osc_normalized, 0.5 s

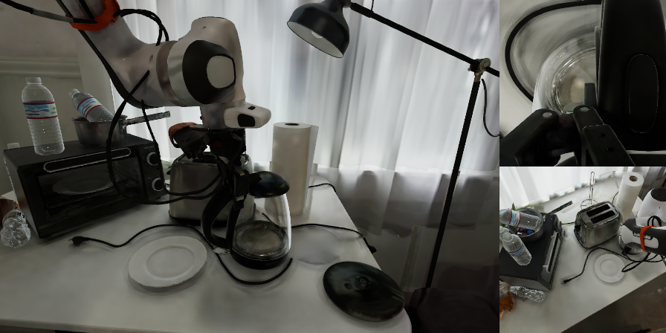R 515 -114 151, 11 -8 -99, 73 68 2, 40. Camera 47 -304 403, 90 30 -33, 32 -95 2

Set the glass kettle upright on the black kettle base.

[-0.017, -0.059, 0.526, 0.005, 0.002, 0.047, 1.00]
